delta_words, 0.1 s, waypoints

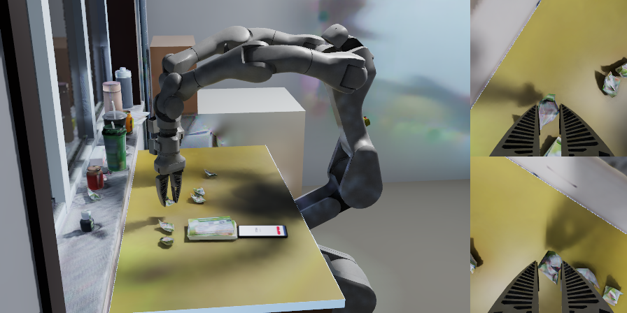R -256 746 1944, -4 100 -3, -63 0 78, 42. L -222 746 1614, -3 100 5, 75 -1 66, 38. Camera 811, 0 34 94, 100 0 0

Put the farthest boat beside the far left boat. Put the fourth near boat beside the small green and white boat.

R left 3 down 7 near 1 ccw 1 open 1 L left 1 down 9 near 5 tipnear 1 cw 1 close 1
